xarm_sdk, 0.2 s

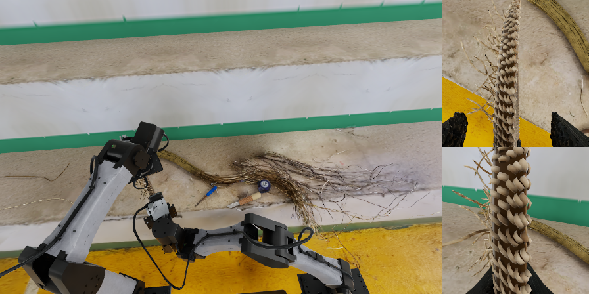R 285 264 168, 90 43 -2, 43 -90 -2, 18. L 331 279 283, 51 31 -80, 43 -90 -7, 64. Camera -112 31 846, 67 -3 -74, -7 -100 -3
right.set_servo_cartesian([285.0, 264.1, 168.3, -131.9, -88.5, -22.8])
right.set_gripper_position(160)
left.set_servo_cartesian([330.6, 278.8, 283.5, -174.7, -36.4, 22.6])
left.set_gripper_position(578)

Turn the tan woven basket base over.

right.set_servo_cartesian([285.1, 264.0, 164.2, -156.3, -88.5, 2.0])
right.set_gripper_position(0)
left.set_servo_cartesian([349.1, 287.3, 267.4, -176.7, -36.9, 22.7])
left.set_gripper_position(579)
